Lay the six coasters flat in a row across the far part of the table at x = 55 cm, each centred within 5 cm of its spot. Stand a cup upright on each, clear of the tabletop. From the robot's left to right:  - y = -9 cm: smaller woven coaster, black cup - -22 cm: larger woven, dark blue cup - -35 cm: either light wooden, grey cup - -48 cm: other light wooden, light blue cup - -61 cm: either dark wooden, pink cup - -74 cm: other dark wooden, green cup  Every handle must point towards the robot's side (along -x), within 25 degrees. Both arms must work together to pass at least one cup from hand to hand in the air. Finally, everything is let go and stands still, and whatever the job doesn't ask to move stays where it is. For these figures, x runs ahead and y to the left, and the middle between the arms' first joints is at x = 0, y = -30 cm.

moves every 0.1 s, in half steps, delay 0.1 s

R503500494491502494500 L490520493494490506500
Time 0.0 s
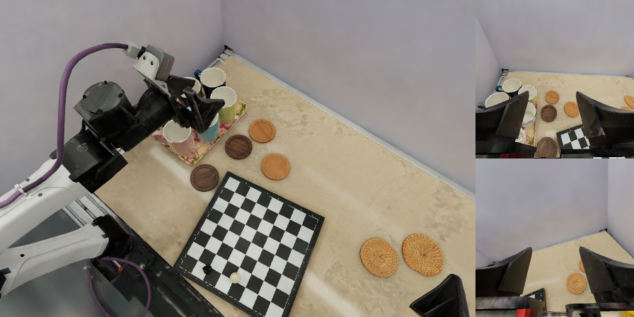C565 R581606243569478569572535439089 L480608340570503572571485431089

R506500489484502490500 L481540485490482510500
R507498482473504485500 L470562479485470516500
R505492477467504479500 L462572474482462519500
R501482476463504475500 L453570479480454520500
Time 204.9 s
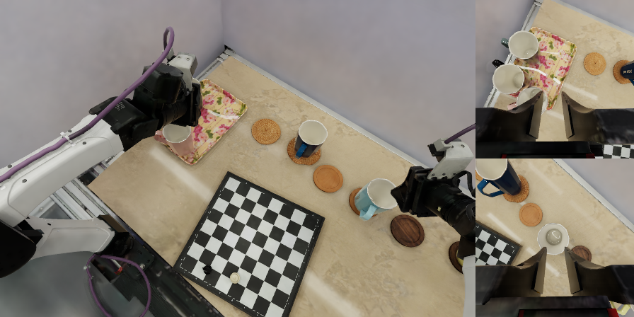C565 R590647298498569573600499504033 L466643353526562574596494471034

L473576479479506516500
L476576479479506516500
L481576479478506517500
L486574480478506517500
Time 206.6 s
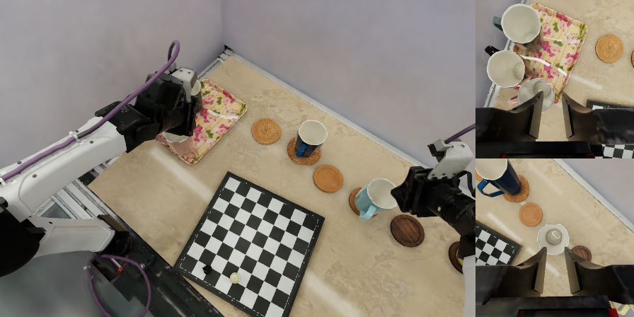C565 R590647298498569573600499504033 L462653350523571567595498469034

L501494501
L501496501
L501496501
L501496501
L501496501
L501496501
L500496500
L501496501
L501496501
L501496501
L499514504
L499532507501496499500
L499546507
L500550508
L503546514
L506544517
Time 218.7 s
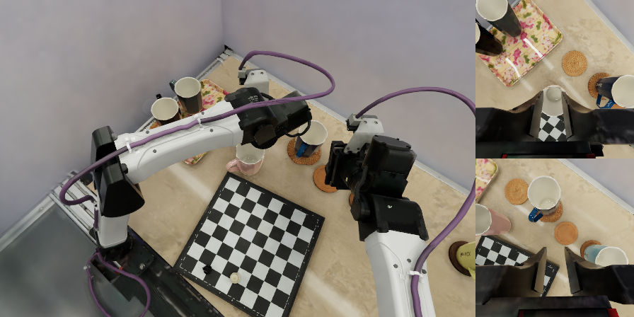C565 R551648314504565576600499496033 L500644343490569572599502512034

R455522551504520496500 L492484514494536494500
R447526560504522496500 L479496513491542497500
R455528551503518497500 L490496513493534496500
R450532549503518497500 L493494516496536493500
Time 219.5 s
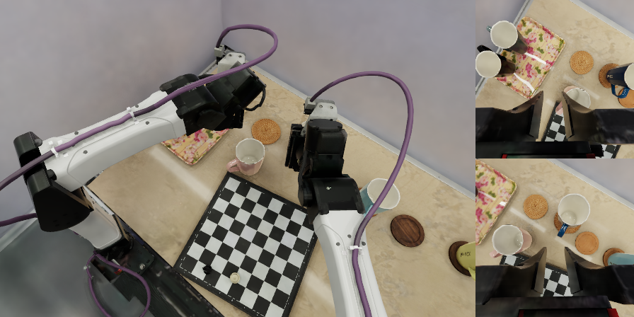C565 R530647326510560579599499487033 L486638348508570571599504486034

R452542537497520494500 L497510517496542490500
R445542544497524494500 L487520519496546493500
R454546533497520494500 L495518517497538492500
R452550529494518494500 L490518521498544490500
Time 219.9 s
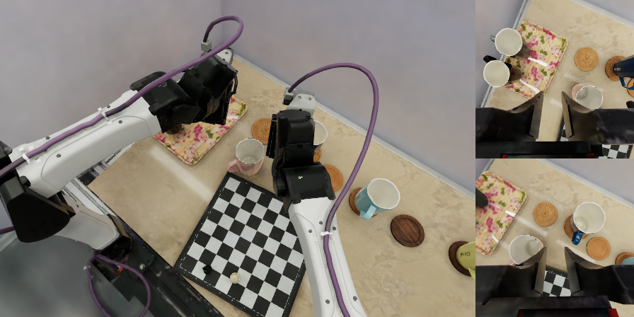C565 R521647333514558580599500483033 L479638350516571568596504473034

R458554523493520493500 L485524524500552489500
R473544527496520493500 L486528523498548490500
R485546516494516494500 L478530529498552490500
R497550500490514493500 L483528528501558487500
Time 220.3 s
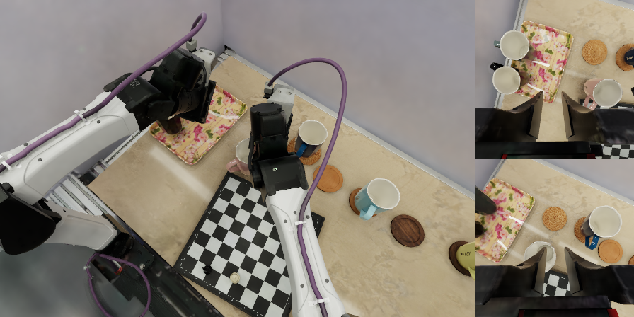C565 R513648337516557580598500480033 L469641354525573564592504460034

R510544498491512494500 L492530523501556487500
R514540503494512494500 L479532524501558487500
R510540504494510494500 L481528526503562486500
R510540504494510494500 L490524521503556486500
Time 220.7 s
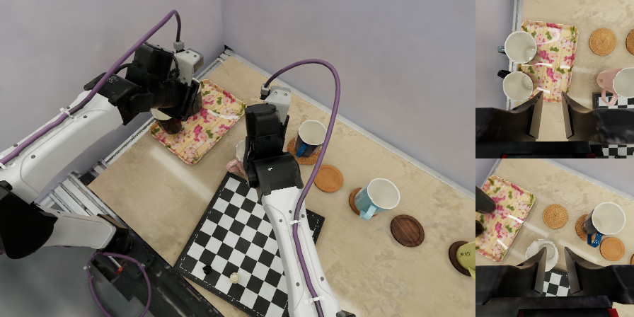C565 R514649336518558579598499478033 L461646357537574556582503443034

R510538504494508494500 L489524520503556486500
R506528503496506496500 L499524516501554487500
R501510501 L500530514498552487500
R499492501 L499536513497546489500
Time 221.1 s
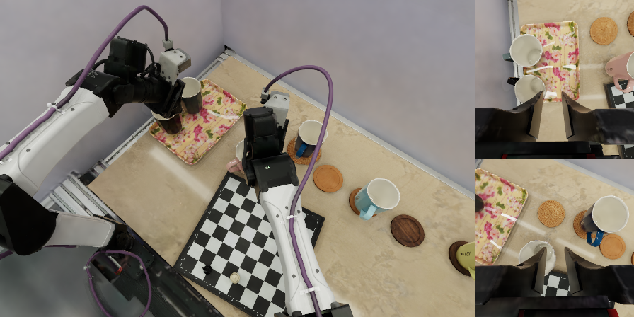C565 R515656336523561576597496475033 L453647361546572551571504430034

R496486501 L510532507494538489500
R494490500 L516524504496534487500
R496494499 L518518504496530487500
R497494500 L514516508496528484500
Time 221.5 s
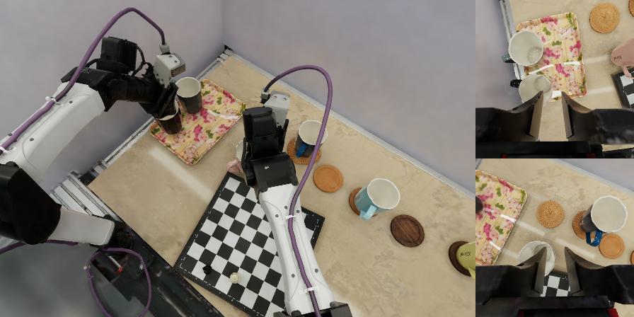C565 R515655336523560577597496474033 L450650361551574545563504422034

R499494499 L511516511494526486500
R499494499 L513512513496524484500
R500494500 L514510511497524486500
R500494500 L517508508497522486500
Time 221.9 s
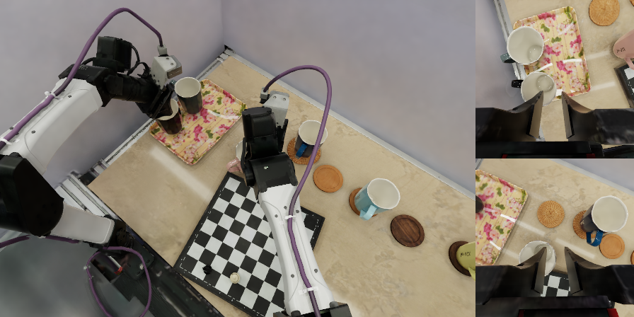C565 R515655336523560577597496474033 L447652362553574541558503419034

R500494500 L521506507497518486500
R500496500 L526504508497516483500
R500496500 L527504507497514483500
R500496500 L527504507497512483500
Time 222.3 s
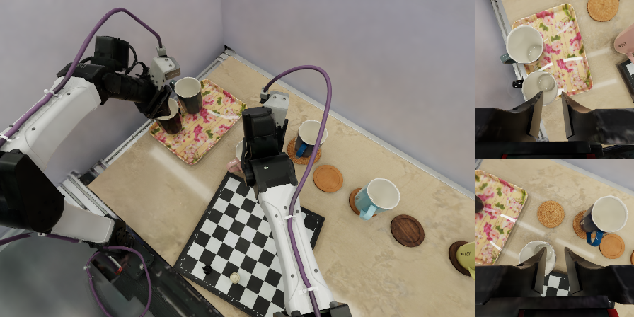C565 R515655336523560577597496474033 L446652362554574539555504417034

R500496500 L527504507496510484500
R499496499 L527504507496510484500
L524504507496508484500
R500496500 L520498505498508487500
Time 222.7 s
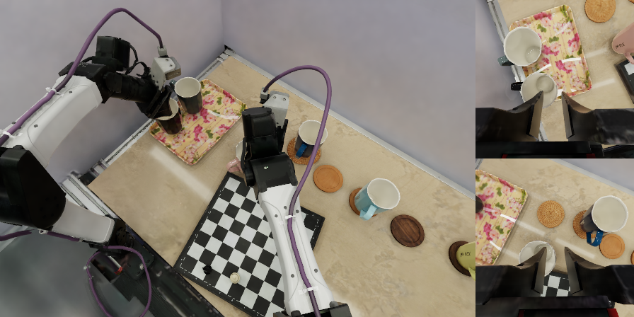C565 R515655336523560576597496474033 L448654362557574536553500415034

R499490501 L516492504501506490500
R499486501 L513488504504504493500
R499488501 L507492504
R499488501 L503496503
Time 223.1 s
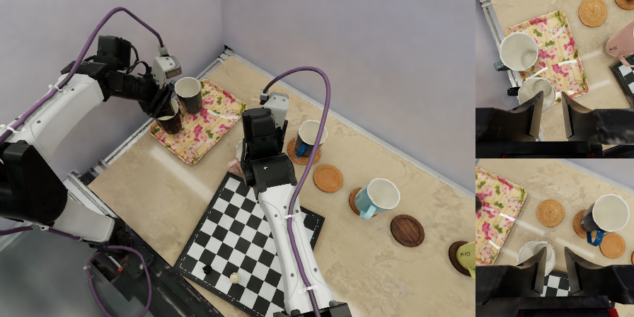C565 R515656336523561576597495474033 L449653363561571535551498414034

R499488501
R499488501
R499488501
R500488500
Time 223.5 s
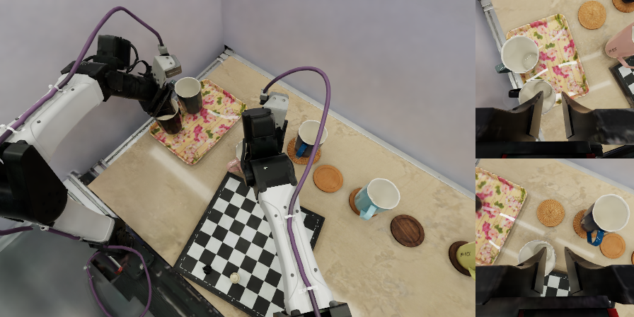C565 R515656336523561576597496474033 L450653363562570535551498414034

R500490500
R501492501
hold
hold
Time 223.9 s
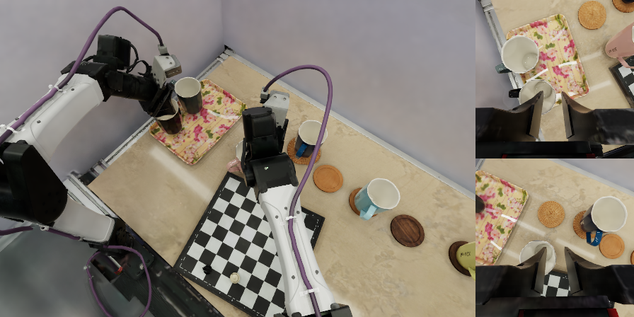C565 R515654336523560577597496475033 L450653363562570535551498414034

R500504503
R501504501
R501504501
R500510500
R500510500
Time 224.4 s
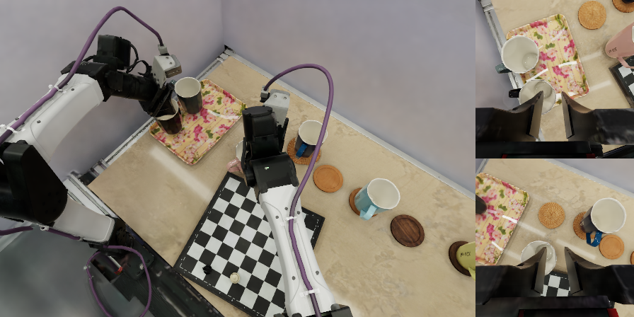C565 R515653336522559577597497475033 L450653363562570535551498414034

R496526496
R491542492
R491558492
R493560493
R492546500
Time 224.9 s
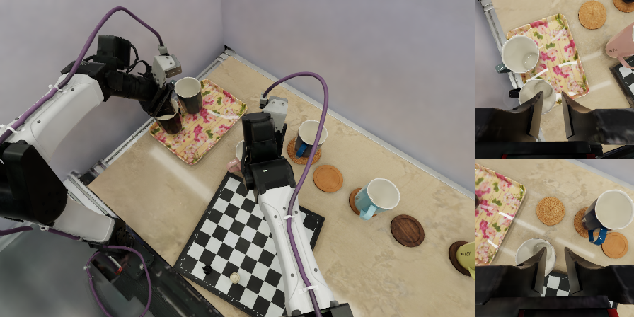C565 R515661335523562575597495475033 L450653363561571535551499414034

R492534503
R493528501507500501500
R493524501506500500500
R493514499
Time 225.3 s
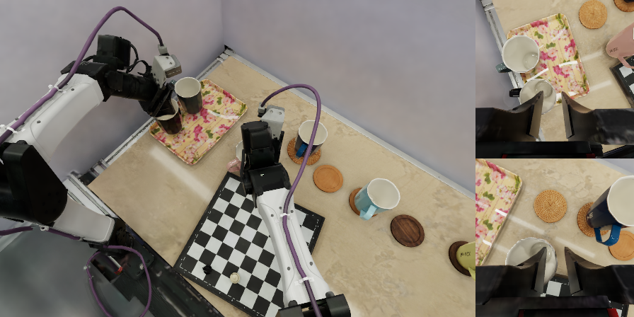C565 R514668335523561576597495475033 L449653363561571536551499414034

R494504500
R494502497
R494504494
R494506492
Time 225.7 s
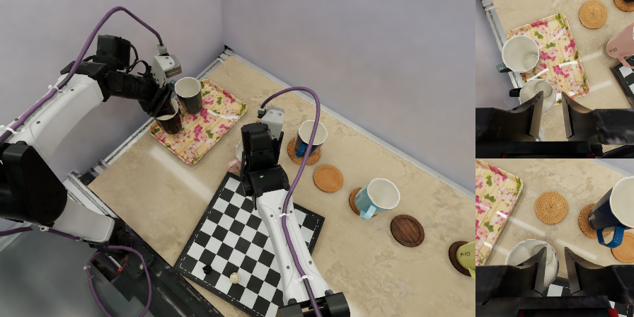C565 R514668336522559577597497475033 L449653363561571536551499414034

R496506490
R497506492
R500500494
R501496499501502501466
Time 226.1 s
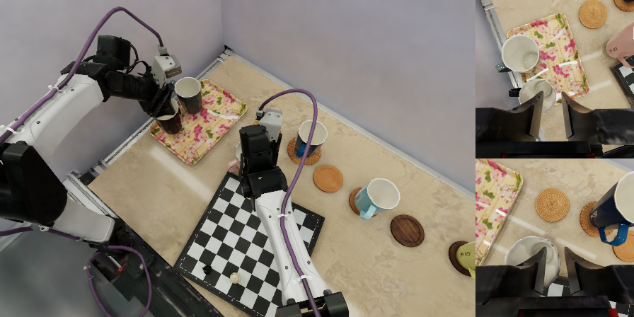C565 R513670335522560577597496475033 L449653363561571535551499414034

R503494500503502500466
R503496500501502501478
R506504500499502499489
R506500503500502500489
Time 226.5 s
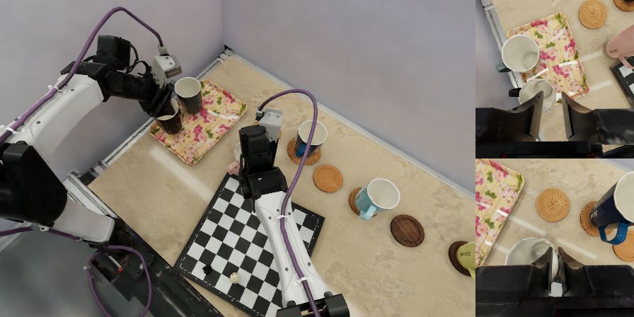C565 R513669335522560577597496475011 L449653363561571535551499414034

R504500501500502500489
R503470506503502500490
R503440508506502500490
R510408507508500500490
R514380508514500503490
R542370491514496503490
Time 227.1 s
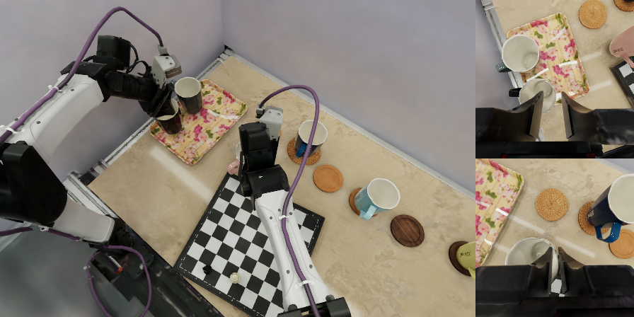C565 R513664335522561576597496475011 L449653363561571535551499414034

R573362468513492501490
R565378471513490501490
R572384469514490503490
R561404475513488501490
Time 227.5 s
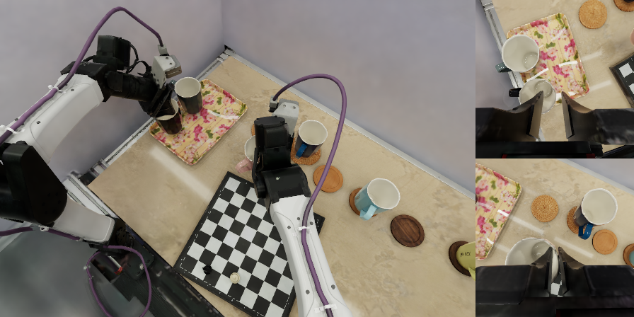C565 R524649330523559578597496475011 L449653363561571535551499414034

R553430468507482501490
R529450478506482503490
R535446476509482503490
R541438473509480503490
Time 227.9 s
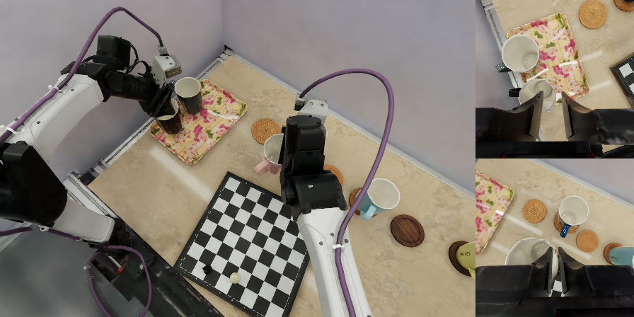C565 R532644324520560578597495478011 L449653363561571535551499414034

R555430464510480501490
R541428478514482503490
R548428474513484501490
R546434470513482501490
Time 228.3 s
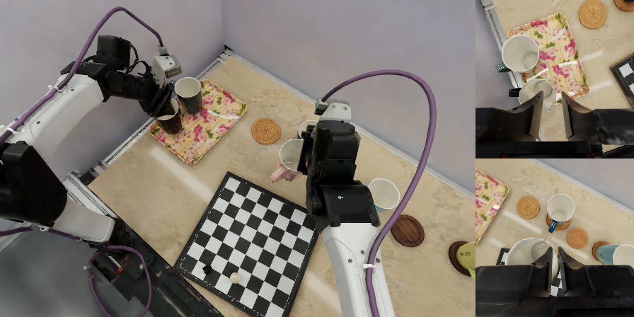C565 R542638319518559579598495481011 L449653363561571535551499414034

R549442461509478503490
R532454470507478501490
R539450468507478501490
R543452467508478500490
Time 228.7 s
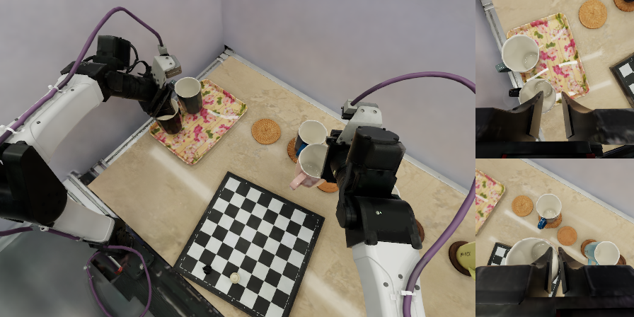C565 R551634313515559579599495485011 L449653363561571535551499414034

R548456457507476501490
R531460466507478501490
R538460464507478501490
R541462464508476500490
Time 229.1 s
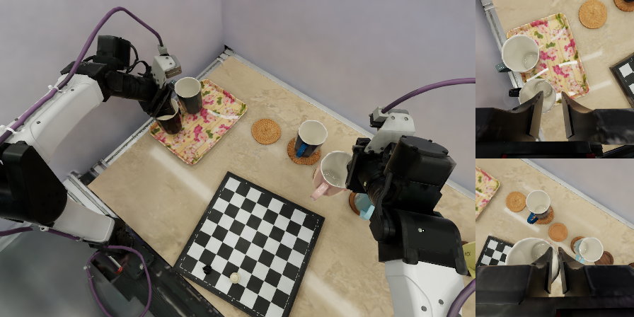C565 R561630306513559580599494488011 L449653363561571535551499414034

R545466457507472501490
R529470467507474501490
R538472464507476501490
R538474464507474501490
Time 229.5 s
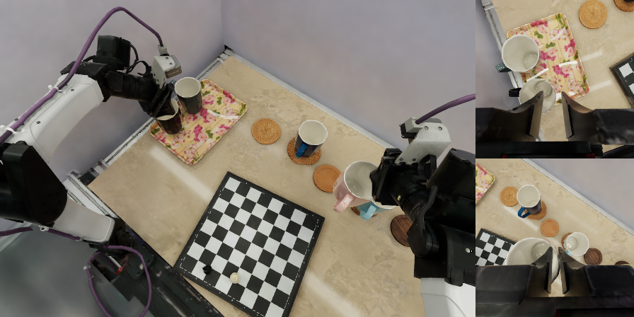C565 R571628300510560580599493492011 L449653363561571535551499414034

R542478457507470504490
R528478469507474504490
R538478467509476503490
R536478468510474501490
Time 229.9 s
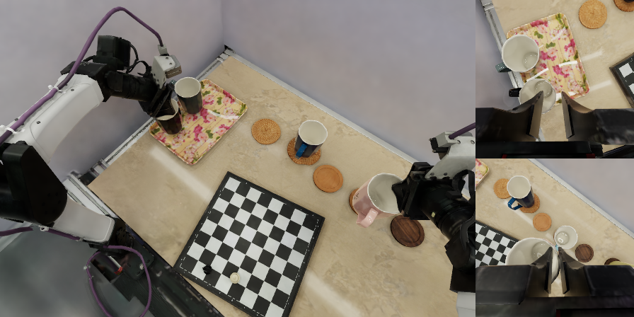C565 R581629293507561579600494496011 L449653363561571535551499414034

R541478467510470501490
R528478477511474503490
R541484481511476503490
R544492490511476503490
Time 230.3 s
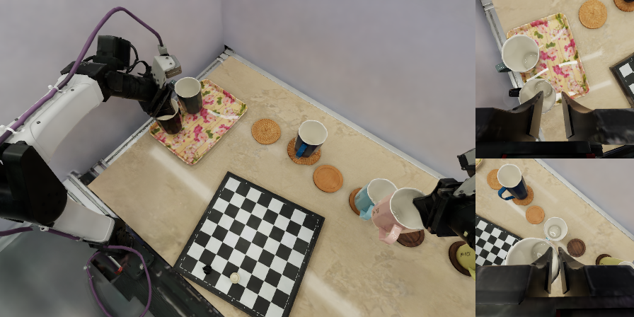C565 R590630286504562579600493500011 L449653363561571535551499414034

R551500491510474504490
R538508501509476506490
R547528504506480508490
R548542508504480510490
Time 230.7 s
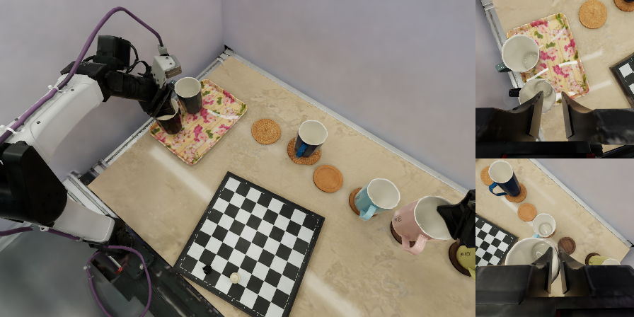C565 R600629282503560580600491503011 L449653363561571535551499414034

R555544512506480508490
R541532515507480510490
R545536514509484508490
R545538516509486508490
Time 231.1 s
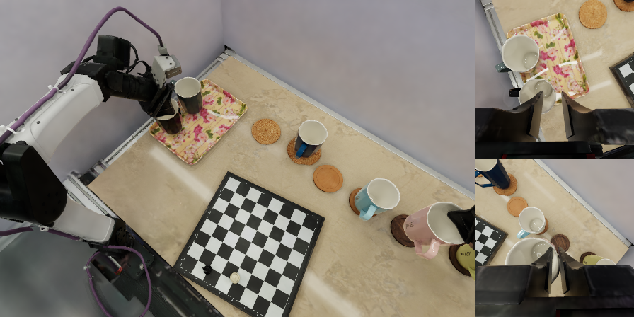C565 R609636281501562578600492505011 L449653363561571535551499414034

R554544522511486508490
R540538525511486508490
R534548528510486510490
R530550527510488510490
